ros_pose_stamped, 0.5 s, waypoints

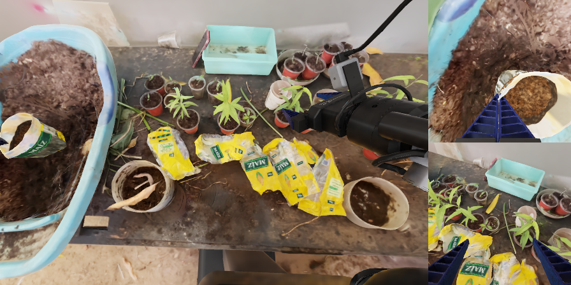R 437 -89 321, 69 34 -64, 44 -90 0, 103. L 338 718 249, 31 22 -92, 66 -75 4, 3. Camera 181 127 732, 33 1 -94, 2 -100 0
right_pose: {position: {x: 0.4374, y: -0.0888, z: 0.3213}, orientation: {x: -0.882, y: -0.207, z: -0.412, w: 0.095}}
right_gripper: {position: 0.1028}
left_pose: {position: {x: 0.3382, y: 0.7181, z: 0.2489}, orientation: {x: -0.916, y: -0.349, z: -0.190, w: 0.049}}
left_gripper: {position: 0.0033}

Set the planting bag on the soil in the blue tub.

right_pose: {position: {x: 0.4373, y: -0.0887, z: 0.3213}, orientation: {x: -0.882, y: -0.207, z: -0.412, w: 0.096}}
right_gripper: {position: 0.1034}
left_pose: {position: {x: 0.3353, y: 0.7214, z: 0.1780}, orientation: {x: -0.916, y: -0.354, z: -0.184, w: 0.050}}
left_gripper: {position: 0.0000}
